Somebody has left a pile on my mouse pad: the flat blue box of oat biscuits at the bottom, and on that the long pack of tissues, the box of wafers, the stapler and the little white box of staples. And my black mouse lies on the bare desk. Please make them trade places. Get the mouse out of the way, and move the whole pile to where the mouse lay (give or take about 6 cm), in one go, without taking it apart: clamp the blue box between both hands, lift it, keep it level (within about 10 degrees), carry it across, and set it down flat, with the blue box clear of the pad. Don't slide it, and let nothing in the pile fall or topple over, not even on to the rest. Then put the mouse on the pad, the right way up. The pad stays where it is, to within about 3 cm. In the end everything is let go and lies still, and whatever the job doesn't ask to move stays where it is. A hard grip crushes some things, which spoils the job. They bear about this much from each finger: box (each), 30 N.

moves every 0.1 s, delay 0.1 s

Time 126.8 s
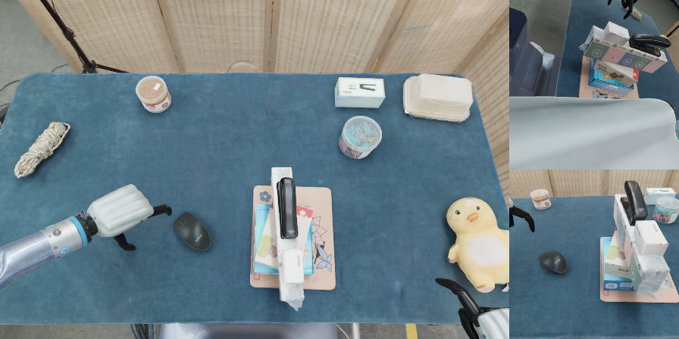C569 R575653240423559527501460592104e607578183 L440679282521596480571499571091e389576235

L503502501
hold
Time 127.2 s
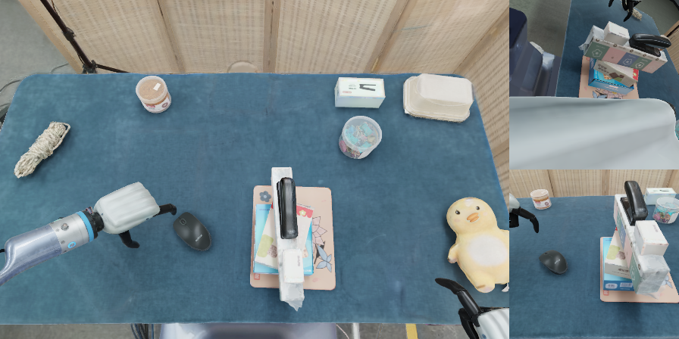C569 R575653240423559527501460592104e607578183 L440680283520596479572500570091e390576237

hold
L506504500501500501500
L511508501502500502500
L527516502504499504500
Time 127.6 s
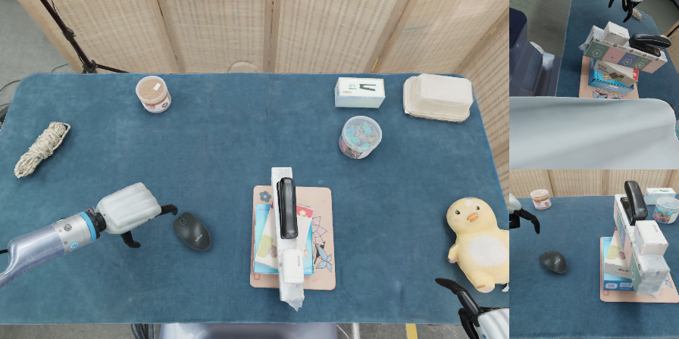C569 R575653240423559527501460592104e607578183 L441681283518596481572500569091e390577237

L537524503506498506500
L541530499504497504500
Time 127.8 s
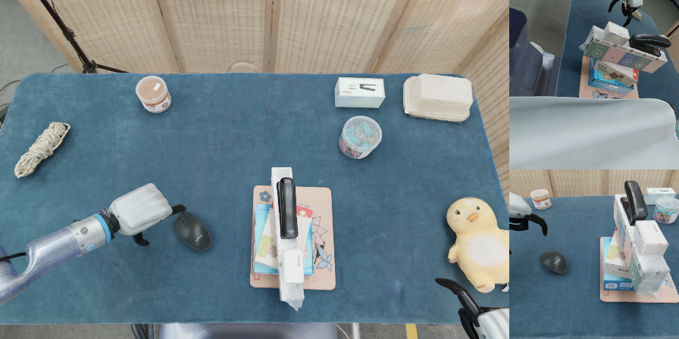C569 R575653240423559527501460592104e607578183 L449686285511599489573500568091e390583238

L534534500503496503500
L521533499500497501500
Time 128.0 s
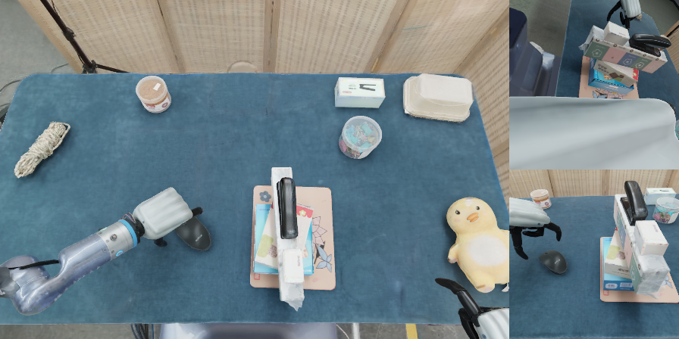C569 R575653240423559527501460592104e607578183 L456693285507599492572500569091e391591239

L510531499
L501524501
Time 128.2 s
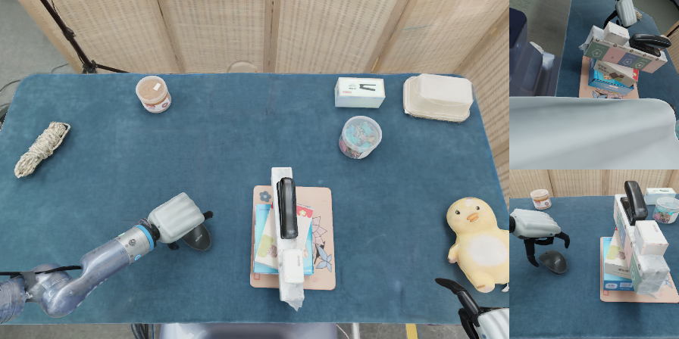C569 R575653240423559527501460592104e607578183 L458699285508599491571500571091e393597240

L501520498
L500510500500500500460
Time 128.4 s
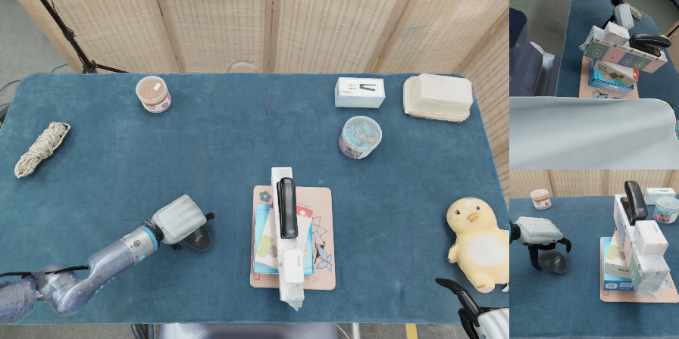C569 R575653240423559527501460592104e607578183 L458703285508599491571501570091e394600240

L500503499500500500460
L500500500501500500472
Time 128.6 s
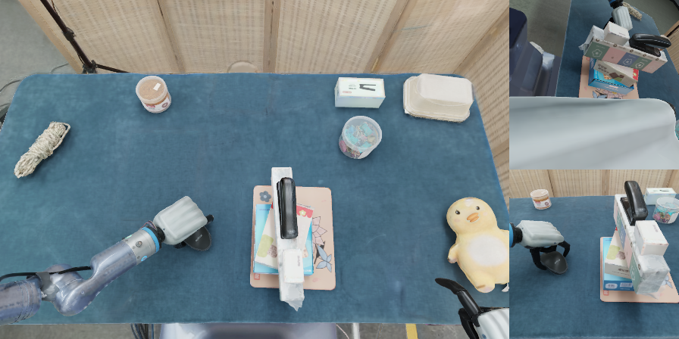C569 R575653240423559527501460592104e607578183 L458704284508599491571501570060e394602240

L499500500501500500484
L500500500500499499484
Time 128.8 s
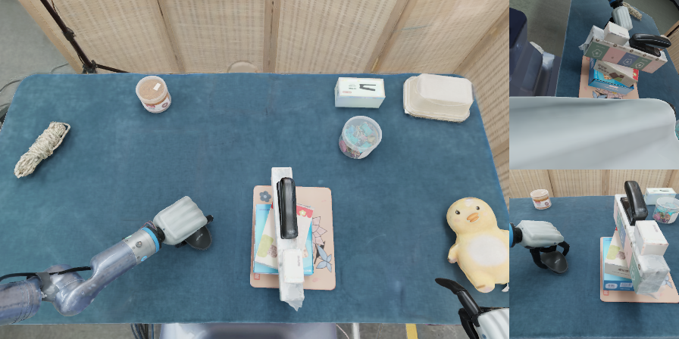C569 R575653240423559527501460592104e607578183 L458704284508599492571500570055e394602240

L500500500500499500484
hold
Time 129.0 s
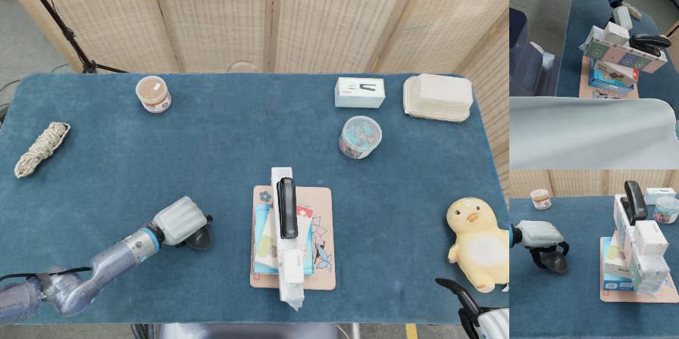C569 R575653240423559527501460592104e607578183 L458704284508599492571500571055e394602240

hold
hold
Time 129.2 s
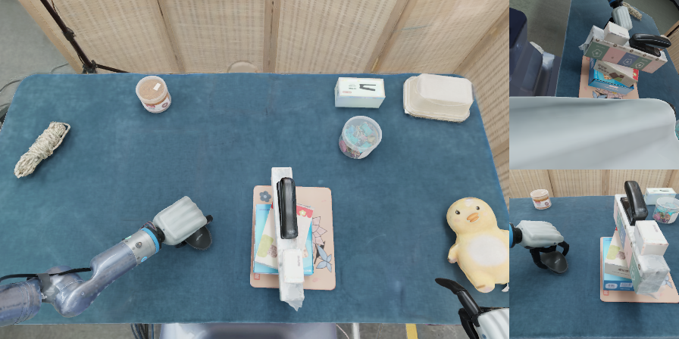C569 R575653240423559527501460592104e607578183 L458704284508599492571500571055e394602240

hold
L500493500
L500485500
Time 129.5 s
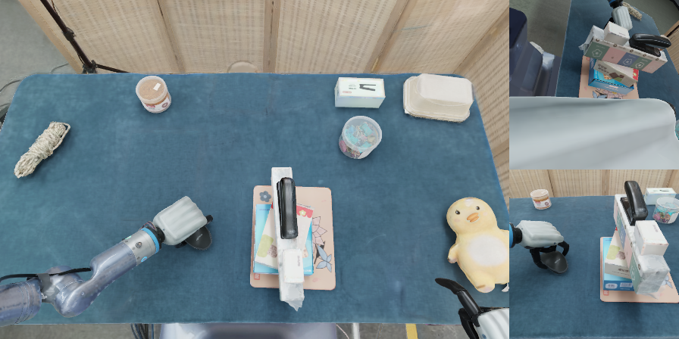C569 R575653240423559527501460592104e607578183 L458704284508599491571500571055e394601240

L506473512500495500490
L511465522500489500490
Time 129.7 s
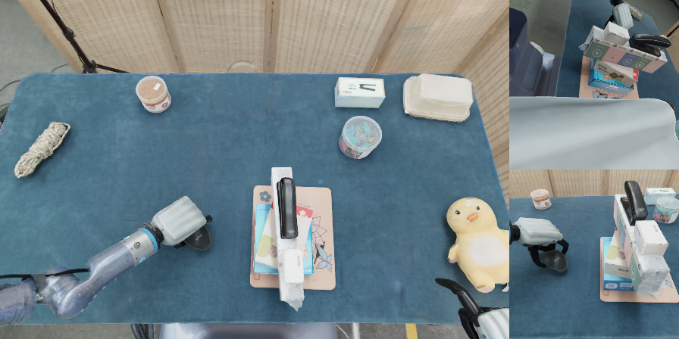C569 R575653240423559527501460592104e607578183 L458699285507599492569501572055e395597241

L524475540500477498490
L531490555500468499490
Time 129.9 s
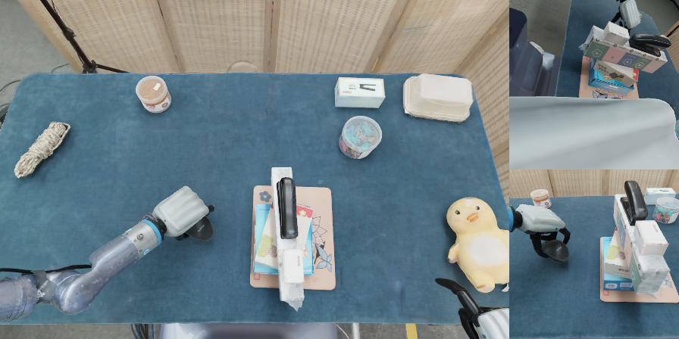C569 R575653240423559527501460592104e607578183 L462693293509599494559500581055e401594246

L537499558499464499490
L539500560499463500490
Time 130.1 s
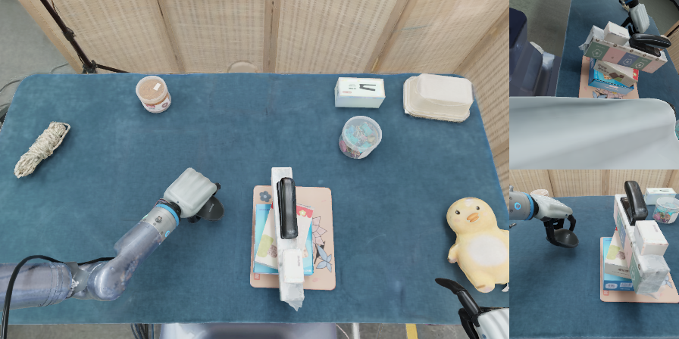C569 R575653240423559527501460592104e607578183 L469693305511599496538500593055e415595252

L536504552500467499490
L533509542500473499490
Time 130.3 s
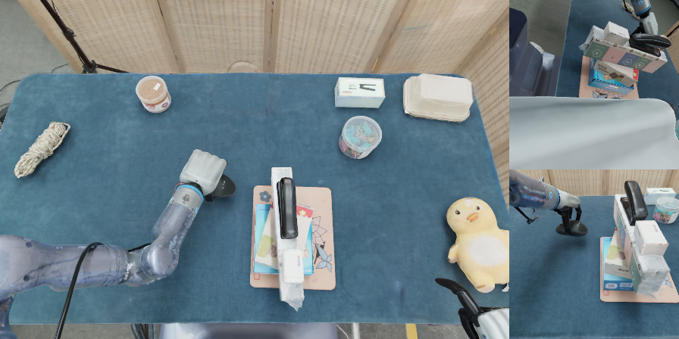C569 R575653240423559527501460592104e607578183 L476693317511599499514499599055e431598254

L518521520499485499490
L510528503499495498490
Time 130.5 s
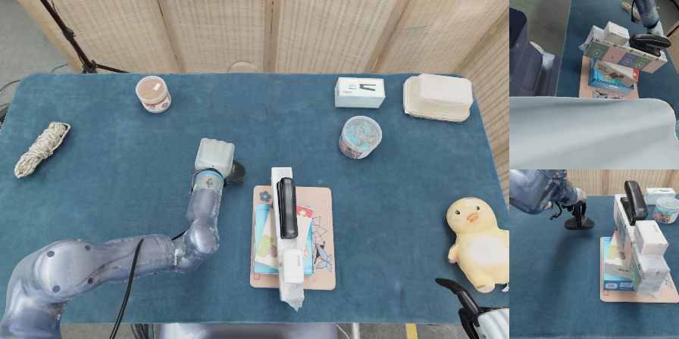C569 R575653240423559527501460592104e607578183 L480696323512599501501499600055e441603254

L502526497
L500517499
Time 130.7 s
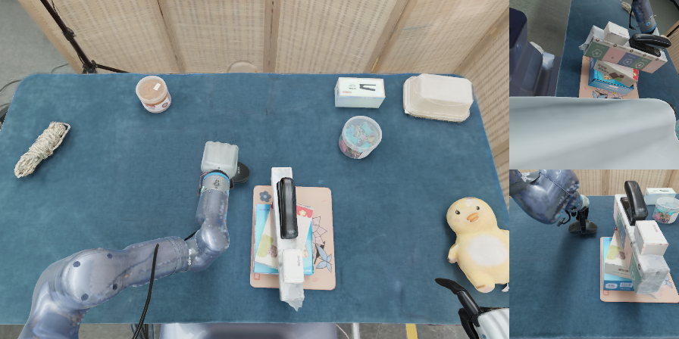C569 R575653240423559527501460592104e607578183 L480702322512599500501500600055e444607252

L500507500500500500535
L499503499499500500535
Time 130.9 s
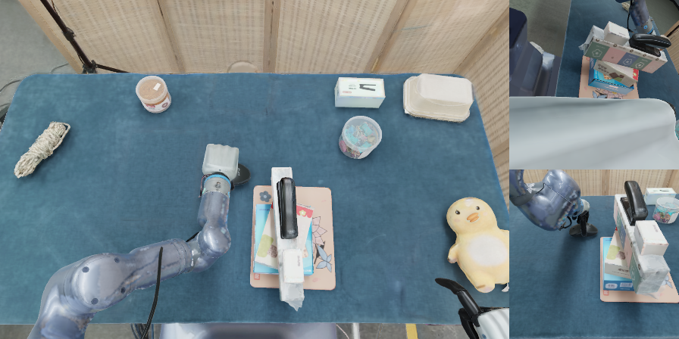C569 R575653240423559527501460592104e607578183 L481704322512599500501500600060e444609251

L499500501500500500522
L499499501500500501505
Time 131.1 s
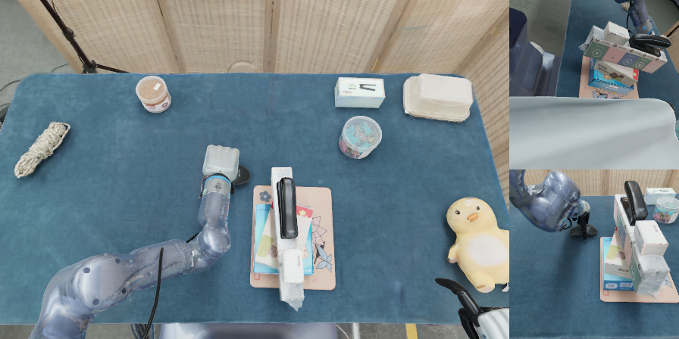C569 R575653240423559527501460592104e607578183 L481704322513599500501500600079e444609251

hold
hold
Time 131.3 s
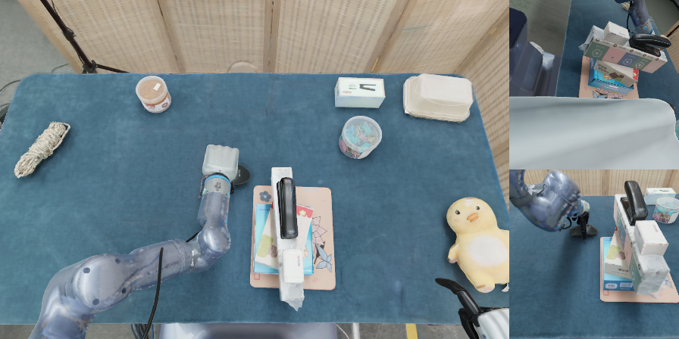C569 R575653240423559527501460592104e607578183 L480704322512599500501500600080e445609251

hold
hold
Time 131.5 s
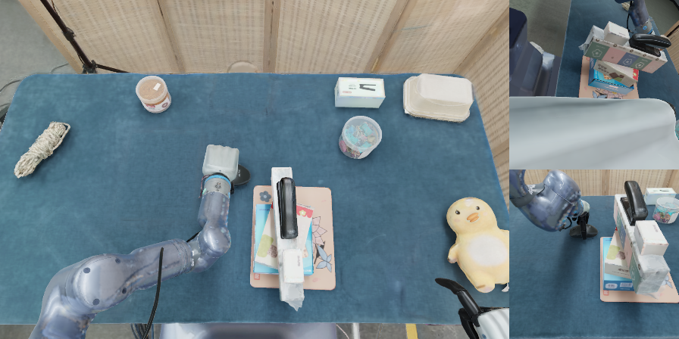C569 R575653240423559527501460592104e607578183 L480704322512599500501500600080e445609251

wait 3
R497504505499499500500 L500495500
R495508509498499500500 L500490500
R488517521495497500500 L500477500
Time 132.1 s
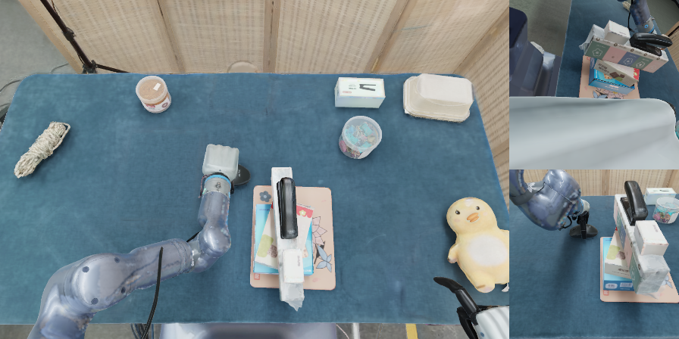C569 R574654241423559525501461592104e607579185 L480702322512599500501500600080e444607252

R483525530492496500500 L500467500
R477533540490494499500 L500470487499504492507
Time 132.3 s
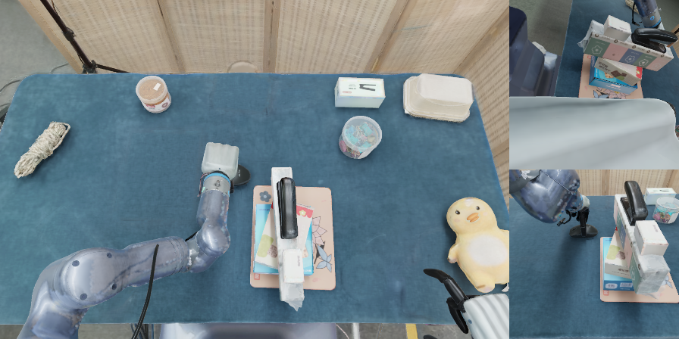C569 R571659247423560520498466594104e608580190 L480696322511599499501501600080e441602254

R474538545489493499500 L500480472498507486507
R472538547488493500500 L495495456496511482511
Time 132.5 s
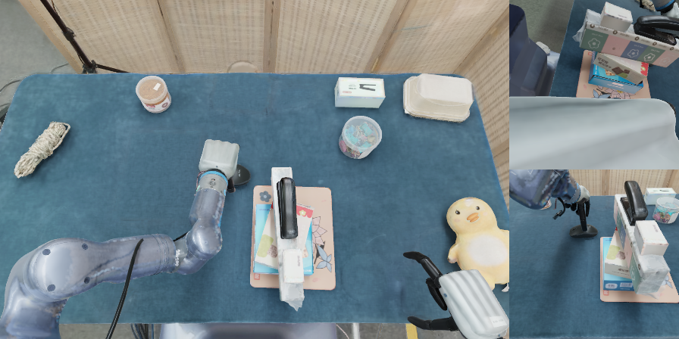C569 R566667256423562512494474596104e607582197 L481692316522597496506502600084e432598255

R472539547488493499500 L496500450496513477510
R473539548488493499500 L496508445495514477512
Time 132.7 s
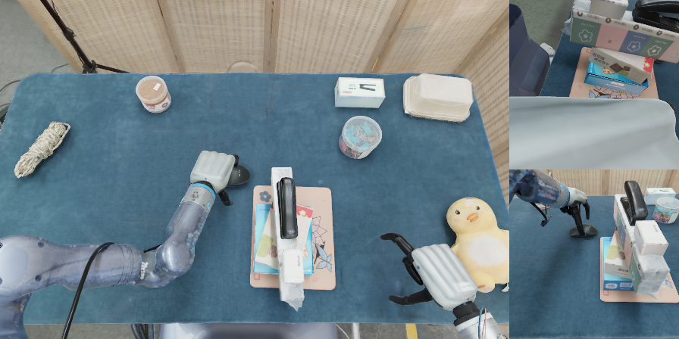C569 R561675266423564503489483598104e606584207 L481691306538592491516503599091e419599252

R472539547488493499500 L499509447495514478509
R473539545489493499500 L508516464496509483507
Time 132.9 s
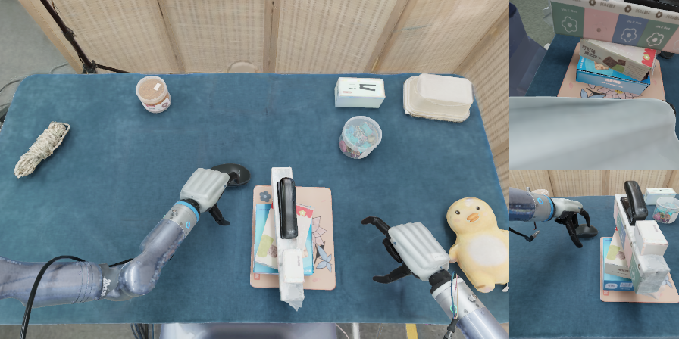C569 R556683276423564494485491598104e602588216 L482693295552584484525503597096e407605246

R471539543489493500500 L513523480497505489500
R473535529492495501500 L516519490498502493500
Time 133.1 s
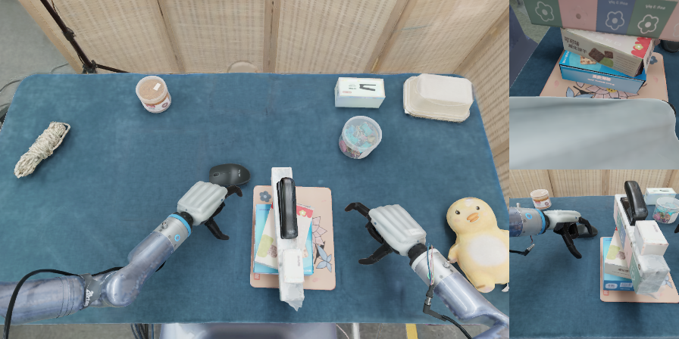C569 R551691285423562485481499598104e598592224 L484697292558579480529503596098e402612242

R473532516496497503500 L510514495499501497500
R480525504497498504500 L506506498
